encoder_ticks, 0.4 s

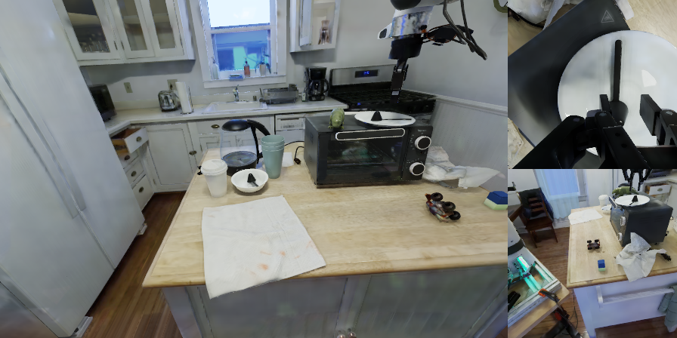R joints -14 19 -16 -93 3 109 -47, 566 -304 286, -4 0 -100, -29 96 1, 34. Camera 316 473 417, 71 -53 -46, -63 -77 -7
1886,2259,1867,995,2086,3290,1516,34

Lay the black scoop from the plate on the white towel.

1887,2271,1869,936,2093,3367,1516,34
